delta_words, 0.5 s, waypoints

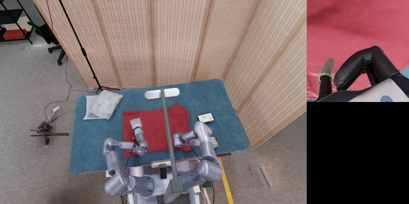R 383 1310 432, 11 98 18, 97 -14 18, 98, tips -12 73 144, -16 164 139, -22 84 85, -39 81 76, -54 84 60. L -132 1299 576, 34 93 11, -31 -1 95, 98, tips 9 76 142, 17 165 139, 25 83 89, 39 87 72, 55 88 60. Camera 1376, -2 85 53, 100 2 0

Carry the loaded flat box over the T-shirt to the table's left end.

R right 4 down 39 away 2 tipaway 0 open 5t500500500i500500500 L right 0 tipaway 0 open 6t500501500i500499500
